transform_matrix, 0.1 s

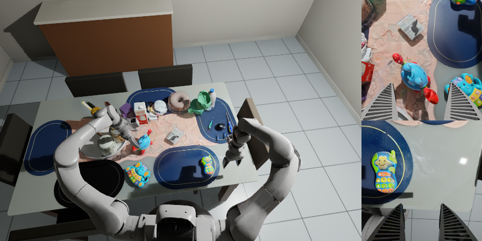R 419 -310 132, -11 -3 -99, 23 -97 0, 80. L 556 292 183, 9 -28 -96, -96 -27 -1, 118. Camera -91 -25 1380, 56 3 -83, 4 -100 -1
right matrix: 0.966 0.232 -0.113 0.419 0.231 -0.973 -0.025 -0.310 -0.116 -0.002 -0.993 0.132; gripper: 0.080
left matrix: 0.250 -0.964 0.092 0.556 -0.922 -0.266 -0.281 0.292 0.296 -0.014 -0.955 0.183; gripper: 0.118

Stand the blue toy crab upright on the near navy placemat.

right matrix: 0.966 0.232 -0.112 0.419 0.230 -0.973 -0.025 -0.310 -0.115 -0.002 -0.993 0.132; gripper: 0.082
left matrix: 0.401 -0.907 0.129 0.565 -0.868 -0.421 -0.263 0.288 0.293 -0.006 -0.956 0.179; gripper: 0.119
